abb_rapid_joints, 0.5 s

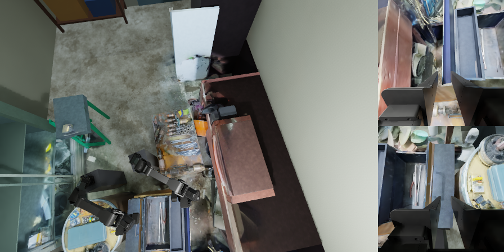R joints -140 120 114 -72 21 57, 380 43 281, 38 -15 -91, -33 -95 2, 20. L joints -142 118 107 -54 21 56, 422 456 282, 53 -4 -85, -34 -93 -16, 25. Camera 292 529 1458, -28 12 -95, 41 91 0
T_ROB_R: MoveAbsJ [-139.6,119.8,113.5,-71.9,21.3,57.0], vmax, fine, tool0;
T_ROB_R: g_MoveTo 20.4;
T_ROB_L: MoveAbsJ [-141.6,117.7,106.5,-54.3,21.3,56.2], vmax, fine, tool0;
T_ROB_L: g_MoveTo 25.1;

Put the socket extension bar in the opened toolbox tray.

T_ROB_R: MoveAbsJ [-139.5,117.5,111.3,-71.8,21.2,57.5], vmax, fine, tool0;
T_ROB_R: g_MoveTo 20.2;
T_ROB_L: MoveAbsJ [-140.8,116.6,105.0,-53.9,21.3,56.0], vmax, fine, tool0;
T_ROB_L: g_MoveTo 36.0;
